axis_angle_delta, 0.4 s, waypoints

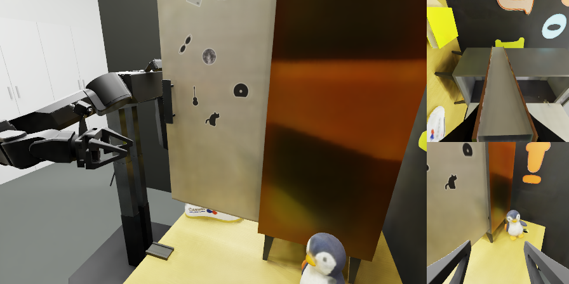R 372 -475 447, 91 40 -10, 41 -91 0, 65. L 420 370 373, 93 -36 0, 0 1 100, 39. Base. Camera 726 -914 653, -27 90 -34, 96 29 0

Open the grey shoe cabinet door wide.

right position: 0.0 0.0 0.0; rotation: 0.85 -0.33 0.41 0.1
left position: 0.0 0.0 0.0; rotation: 0.15 -0.95 0.28 0.1; gripper: 0.0
base: -0.1 -1.9 0.9
